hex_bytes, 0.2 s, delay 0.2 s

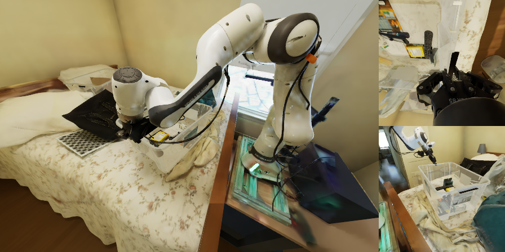R -255 406 406, -29 92 26, -56 6 -83, 27. Camera 679, 4 63 78, 100 -7 0

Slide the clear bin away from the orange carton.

84D9C17D08047FD7D9FFE
